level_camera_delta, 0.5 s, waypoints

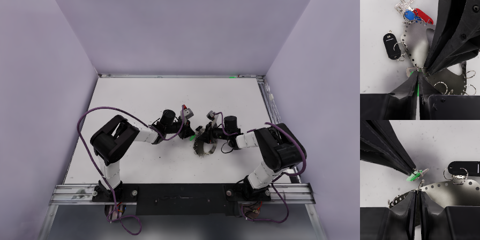R 108 819 387, -85 41 32, 51 48 72, 2. L 72 798 405, 89 38 25, 40 -37 -84, 3. Camera 854, 0 86 52, 100 0 0

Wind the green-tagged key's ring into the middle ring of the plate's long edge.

R500500499499500500498 L497520490489518501497
